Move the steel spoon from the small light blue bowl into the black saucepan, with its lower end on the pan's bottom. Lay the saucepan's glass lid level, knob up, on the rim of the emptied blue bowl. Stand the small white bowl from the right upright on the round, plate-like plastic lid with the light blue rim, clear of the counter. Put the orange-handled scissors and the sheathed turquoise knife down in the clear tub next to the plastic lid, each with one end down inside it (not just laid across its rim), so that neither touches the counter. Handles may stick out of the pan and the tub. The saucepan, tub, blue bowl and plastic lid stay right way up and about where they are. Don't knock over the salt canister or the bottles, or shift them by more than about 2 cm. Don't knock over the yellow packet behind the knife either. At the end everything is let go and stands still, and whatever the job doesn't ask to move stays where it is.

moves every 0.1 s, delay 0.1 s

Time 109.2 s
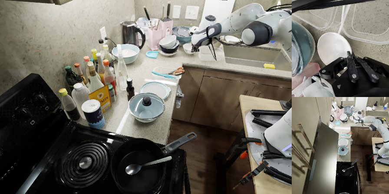C544 R599661557494589545512545412005e632563422

R501450499
R502448498
R503451497
R503467496
R504481495
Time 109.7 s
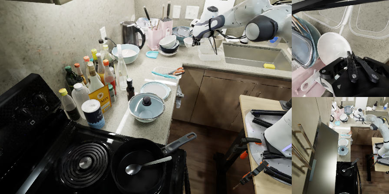C544 R598647558493589545510545411005e633558420

R504492495
R505496495
R505497496
R504496496
R504495496
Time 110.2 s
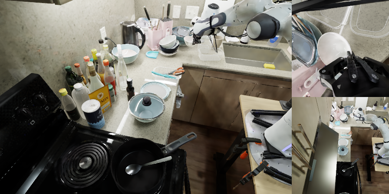C544 R598645558493589544510545411005e633556420

R503495496
R502495497
R501496498
hold
hold
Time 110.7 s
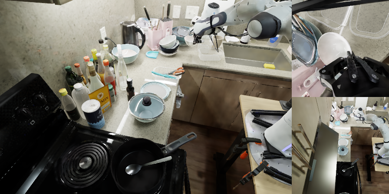C544 R599643557495589545512545411005e633554419

hold
R499502501
R499501502
R499501502
R499500502
R499500502
R499500502
R499500502
R492499490500498500495
R485498477500496500495
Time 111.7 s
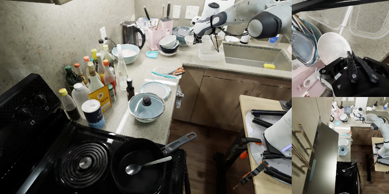C544 R599643556495589545512545411005e633553418

R473496455499493500495
R464492435498490500495
R459488419497488500495
R457485409497487500495
R458484404497486500495
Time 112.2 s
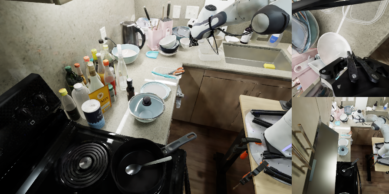C544 R586643542491589545521545413005e630545410

R461485403497486500495
R462485403497487501495
R464486405498487501495
R464485408498487501495
R463485410498488501495
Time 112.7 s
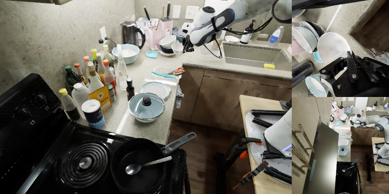C544 R567639510484590540537543418005e629530394

R462484412499489501495
R462483413499489502495
R461483415500489502495
R462483416500489502495
R461483418500490502495
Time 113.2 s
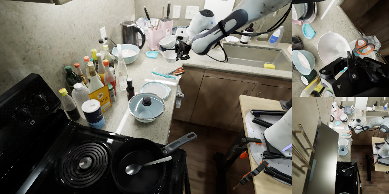C544 R550635477477590536551543426005e632521380

R461483419500490502495
R460487420501489502495
R459491422501489502495
R463508430501490503495
R466524438501491503495
